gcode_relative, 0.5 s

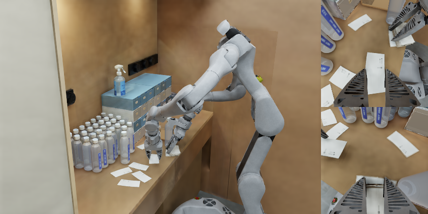R 327 -74 20, 46 9 -88, 20 -98 0, 49. L 390 100 56, 4 -46 -88, -100 -8 0, 52. Camera 124 1776 991, 13 -93 -34, -99 -14 0

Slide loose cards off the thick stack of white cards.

T1 G91 G1 X-14.1 Y-5.9 Z3.9 A0.3 B0.0 C2.8 S49.3
T2 G91 G1 X0.0 Y0.0 Z0.0 A0.0 B0.0 C0.0 S47.3
